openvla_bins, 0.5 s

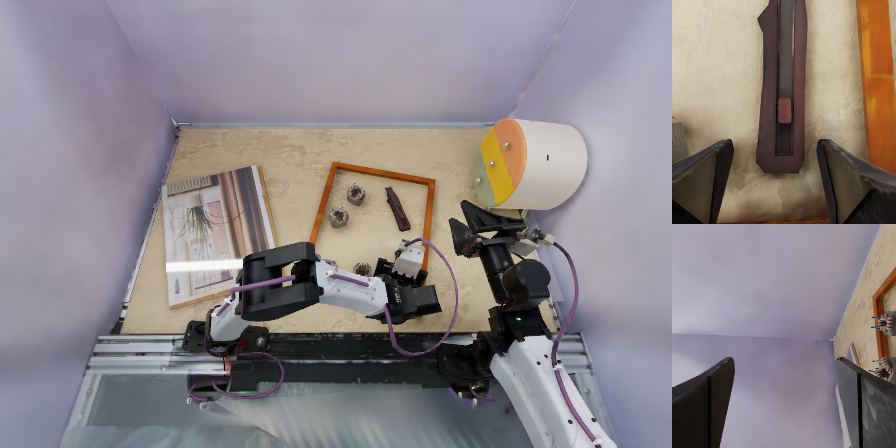R 275 -22 713, -14 -88 45, 0 45 89, 73. L 153 156 870, 20 -31 93, 96 27 -12, 61. Camera 856, 0 -48 -88

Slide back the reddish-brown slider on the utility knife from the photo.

128 128 128 128 128 128 214 107 104 70 129 127 129 183
